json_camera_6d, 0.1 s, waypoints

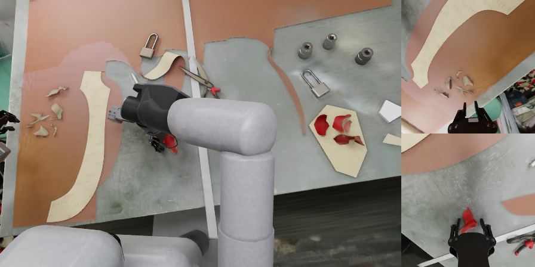R -117 17 893, 13 28 95, 37 -90 22, 60. L -620 -30 890, 13 2 99, -64 76 7, 24. Camera 852, -13 -28 -95
{"right": {"position": [-0.117, 0.017, 0.893], "rotation": [-0.919, -0.325, 0.223, 0.372, -0.902, 0.217], "gripper": 0.060}, "left": {"position": [-0.620, -0.030, 0.890], "rotation": [0.755, 0.647, -0.108, -0.643, 0.763, 0.072], "gripper": 0.024}}

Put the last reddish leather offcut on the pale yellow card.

{"right": {"position": [-0.117, 0.016, 0.894], "rotation": [-0.920, -0.320, 0.227, 0.368, -0.905, 0.214], "gripper": 0.000}, "left": {"position": [-0.619, -0.030, 0.890], "rotation": [0.754, 0.648, -0.108, -0.645, 0.762, 0.066], "gripper": 0.024}}
